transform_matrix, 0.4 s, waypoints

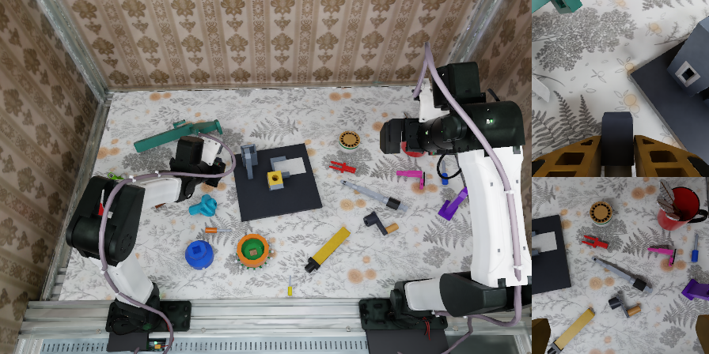R 277 -286 342, 50 1 -86, 0 -100 -1, 93. L 407 164 50, 64 -28 -71, -39 -92 1, 18. Camera -161 0 965, 50 2 -87, 0 -100 -2
right matrix: 0.864 0.002 0.503 0.277 -0.002 -1.000 0.007 -0.286 0.503 -0.007 -0.864 0.342; gripper: 0.093
left matrix: 0.657 -0.391 0.645 0.407 -0.271 -0.920 -0.282 0.164 0.704 0.011 -0.710 0.050; gripper: 0.018

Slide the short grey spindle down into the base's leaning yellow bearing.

left matrix: 0.445 -0.585 0.678 0.343 -0.156 -0.796 -0.585 0.124 0.882 0.154 -0.445 0.134; gripper: 0.000
